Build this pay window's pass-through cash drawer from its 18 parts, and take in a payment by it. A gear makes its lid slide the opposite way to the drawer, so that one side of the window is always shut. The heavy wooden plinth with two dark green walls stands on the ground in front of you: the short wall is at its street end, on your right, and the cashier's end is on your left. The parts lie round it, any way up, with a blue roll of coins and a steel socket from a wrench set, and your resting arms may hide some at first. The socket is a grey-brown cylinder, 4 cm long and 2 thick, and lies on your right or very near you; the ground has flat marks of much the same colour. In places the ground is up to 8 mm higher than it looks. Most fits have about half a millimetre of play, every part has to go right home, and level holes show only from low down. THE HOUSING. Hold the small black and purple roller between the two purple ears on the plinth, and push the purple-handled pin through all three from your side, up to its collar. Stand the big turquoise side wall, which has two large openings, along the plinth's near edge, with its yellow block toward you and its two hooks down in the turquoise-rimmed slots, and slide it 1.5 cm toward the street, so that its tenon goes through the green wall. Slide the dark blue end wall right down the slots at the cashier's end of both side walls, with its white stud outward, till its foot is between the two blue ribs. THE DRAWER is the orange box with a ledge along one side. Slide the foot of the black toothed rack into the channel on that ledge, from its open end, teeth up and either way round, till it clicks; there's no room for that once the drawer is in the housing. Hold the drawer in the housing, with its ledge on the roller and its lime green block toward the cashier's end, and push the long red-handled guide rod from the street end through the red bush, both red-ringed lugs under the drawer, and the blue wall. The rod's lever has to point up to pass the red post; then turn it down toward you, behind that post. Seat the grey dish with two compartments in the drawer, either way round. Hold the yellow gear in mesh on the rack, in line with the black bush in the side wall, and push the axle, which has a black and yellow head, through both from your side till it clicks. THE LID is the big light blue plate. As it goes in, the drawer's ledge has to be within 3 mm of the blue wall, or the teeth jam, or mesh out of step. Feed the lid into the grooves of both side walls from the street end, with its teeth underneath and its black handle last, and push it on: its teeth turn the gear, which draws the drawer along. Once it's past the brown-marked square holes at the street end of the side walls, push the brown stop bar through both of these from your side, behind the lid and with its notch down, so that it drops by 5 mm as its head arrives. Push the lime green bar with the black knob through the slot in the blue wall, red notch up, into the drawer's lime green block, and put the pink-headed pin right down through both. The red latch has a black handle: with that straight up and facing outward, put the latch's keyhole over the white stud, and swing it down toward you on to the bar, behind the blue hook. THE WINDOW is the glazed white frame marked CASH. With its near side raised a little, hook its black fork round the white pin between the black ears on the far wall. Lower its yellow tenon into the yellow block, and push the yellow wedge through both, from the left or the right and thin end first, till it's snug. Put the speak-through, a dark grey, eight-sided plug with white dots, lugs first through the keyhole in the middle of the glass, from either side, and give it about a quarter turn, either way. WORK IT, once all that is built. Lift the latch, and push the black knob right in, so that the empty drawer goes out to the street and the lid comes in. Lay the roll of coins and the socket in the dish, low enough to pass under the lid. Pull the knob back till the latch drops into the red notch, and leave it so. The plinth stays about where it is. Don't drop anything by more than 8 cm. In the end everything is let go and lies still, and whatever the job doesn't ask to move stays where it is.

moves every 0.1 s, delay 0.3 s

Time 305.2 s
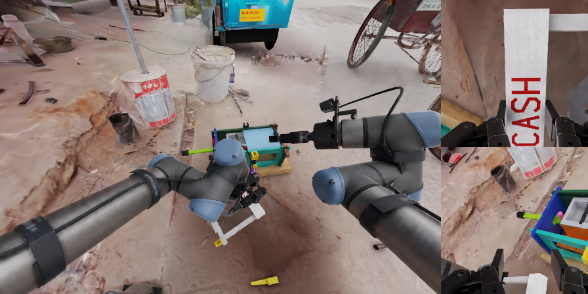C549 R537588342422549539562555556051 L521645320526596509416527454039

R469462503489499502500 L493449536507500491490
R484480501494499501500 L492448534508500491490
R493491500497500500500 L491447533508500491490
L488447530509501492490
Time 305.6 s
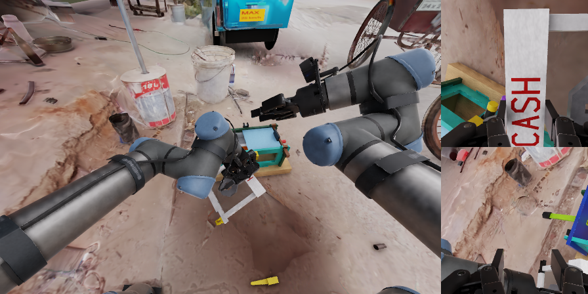C549 R522570346419553527559567545051 L520627334538591516420541456039

L487446529509501493490
L485445527509501493490
L485445526509500493490
L483445523510500493490
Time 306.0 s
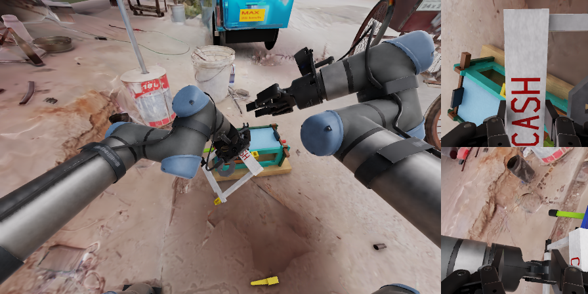C549 R519566346419554525559569543051 L516608345547585525425553462039

L482444521511500494490
L483449517510501495490
L485455514509501496490
L488465510507501497490
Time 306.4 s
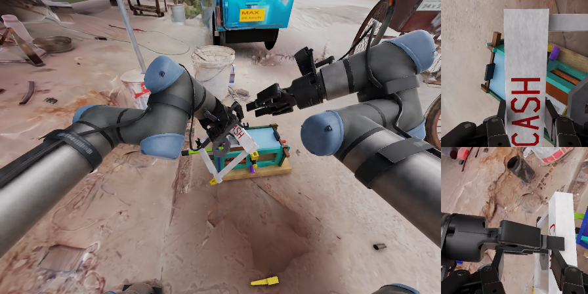C549 R519566346419554525559569543051 L511589354554577534429564469039

L489471508505500497490
L494484504503500499490
L497492502
L500498501
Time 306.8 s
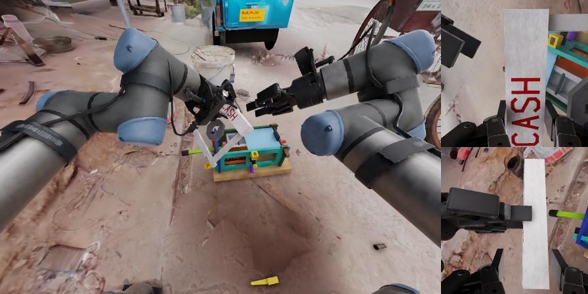C549 R519566346419554525559569543051 L505574358558570541432570476039

L500498501
L500498501
hold
hold
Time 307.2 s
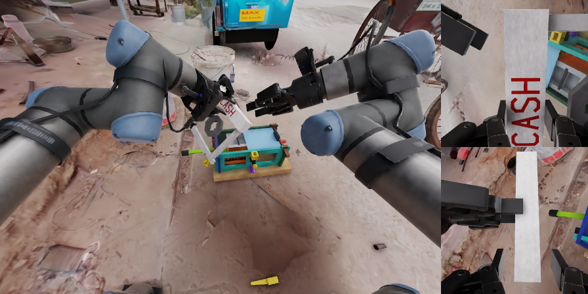C549 R519566346419554525559569543051 L504571359558569542433571477039

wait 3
R490507503
R480513506
R477517508
R481515507
R484513506
R485512505
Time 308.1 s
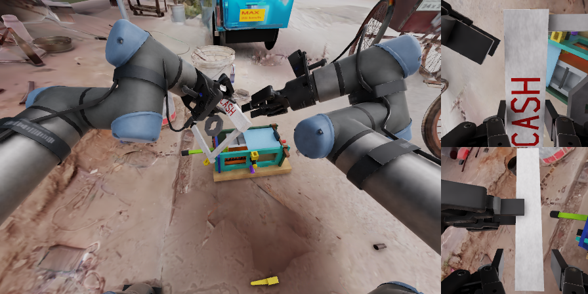C549 R515568347419554525559569543051 L504571359558569543433571478039

R489510504
R492508503
R495505502
R497504501
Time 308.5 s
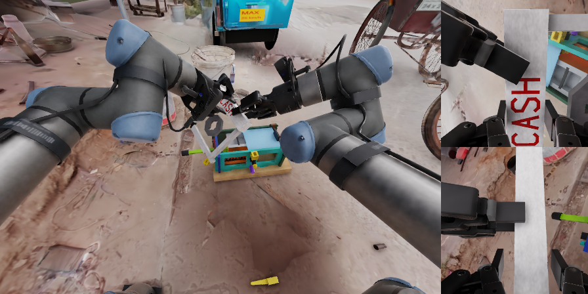C549 R509572349419554525559569543051 L504571359558569543433571478039

R499503500500500501460
R500503500500500501460
R500502500499500500460
R500502500499500500463
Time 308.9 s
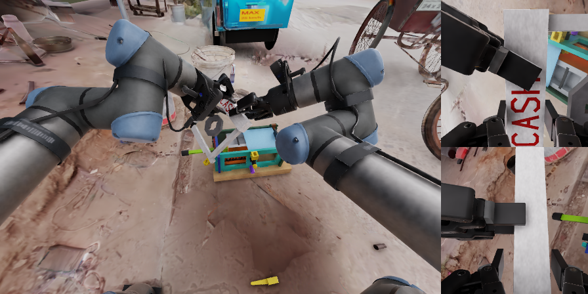C549 R507573350419553525559569543051 L504571359558569543433571478039

R499501500499500500466
R500501500500500500466
R500501500500500500466
hold
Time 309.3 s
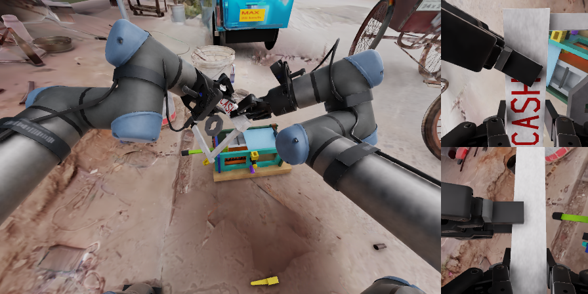C549 R507574350419553525559569542033 L504571360558569543433571478039

L500500499500500499514
L500499499500500499512
L500499499500500500512
L500500500500500501507
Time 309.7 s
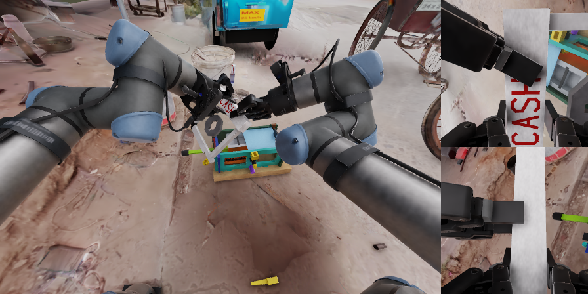C549 R507574350419553525559569542033 L504571360558569543433571478039

hold
hold
hold
hold
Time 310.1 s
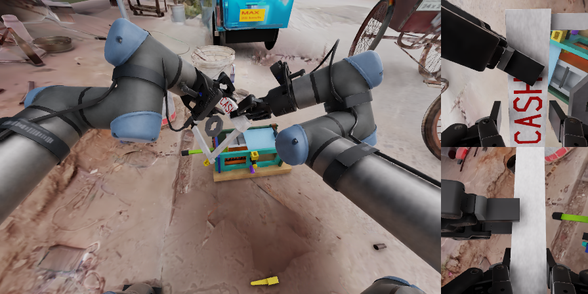C549 R507574350419553525559569542033 L504570359558569543433571478051

hold
R503508513498503494490 L488487491
R507515525497507488490 L475473483
R514522536496511481490 L470464479
R518523537496512478490 L474468482
R523523536496512476490 L486481489
R525521533496511475490 L493491495
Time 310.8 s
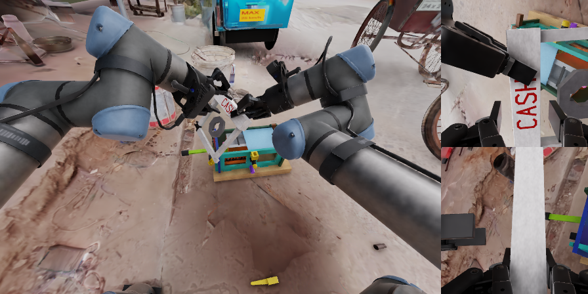C549 R509578355426562528567564537033 L499565356558569542433571478051

R530517527497509475490
R532513524497508474490
R534508520498507474490
R534504519499507474490
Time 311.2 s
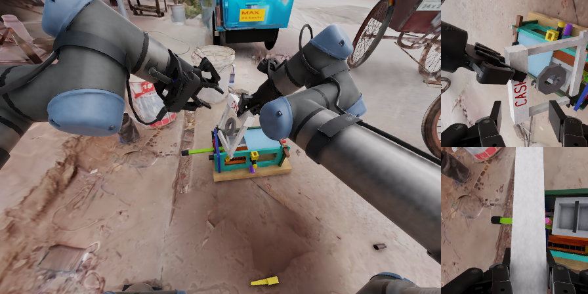C549 R519587370457584533590538521033 L494559352558569543433571478051

R529500514499505479490
R523498510500503484490
R512498504500501492490
R505498502500500497490
